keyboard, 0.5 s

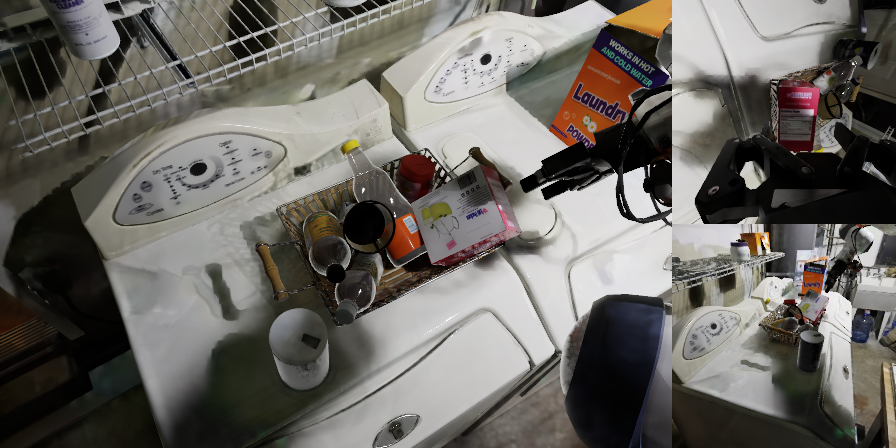R 310 578 457, -69 73 -2, -68 -65 -34, 83. Camera 773, 0 83 56, 100 0 0

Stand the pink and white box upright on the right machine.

> a40 f42 s1
